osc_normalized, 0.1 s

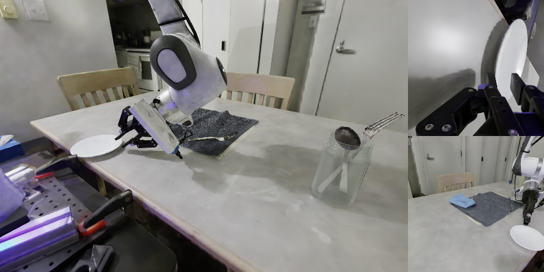R 314 60 33, -41 71 -58, -29 50 82, 24. Camera 45 -443 299, 71 55 -44, 61 -79 -1

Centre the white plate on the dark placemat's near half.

[0.000, 0.000, -0.032, 0.000, 0.000, 0.000, 0.45]
